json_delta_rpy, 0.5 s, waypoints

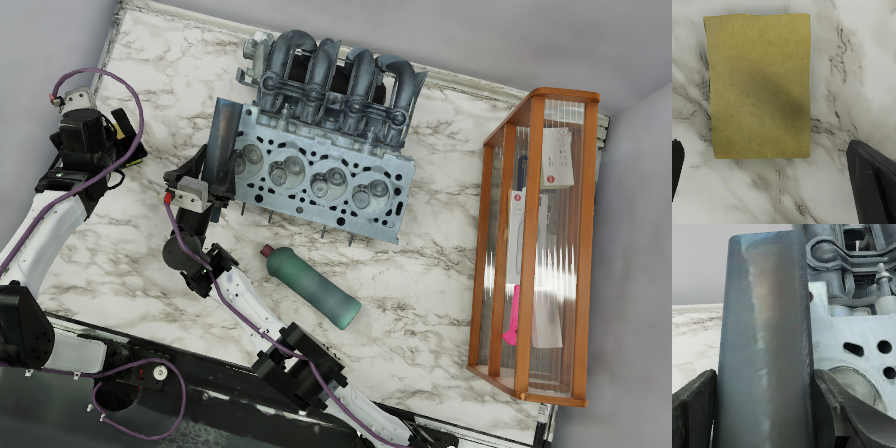R 434 181 192, 99 -3 15, -3 -100 -2, 50. L 418 425 88, 54 42 -73, 60 -80 -1, 87. Camera 249 -94 1072, 13 4 -99, 25 -97 0

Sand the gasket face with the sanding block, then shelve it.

{"right": {"position": {"x": -5.7, "y": 0.1, "z": 26.7}, "rotation": {"roll": -0.8, "pitch": -0.1, "yaw": 0.3}, "grip": 0.34}, "left": {"position": {"x": 0.0, "y": 0.0, "z": -0.1}, "rotation": {"roll": 0.1, "pitch": 0.1, "yaw": 0.1}}}
